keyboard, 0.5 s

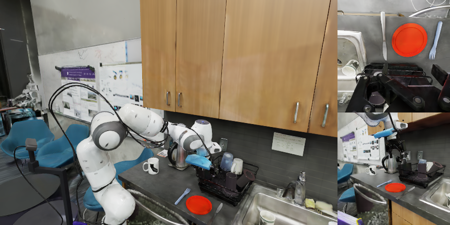R 203 570 903, 10 98 14, -80 0 60, 89. Camera 794, 0 22 98, 100 0 0

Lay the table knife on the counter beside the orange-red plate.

> r1
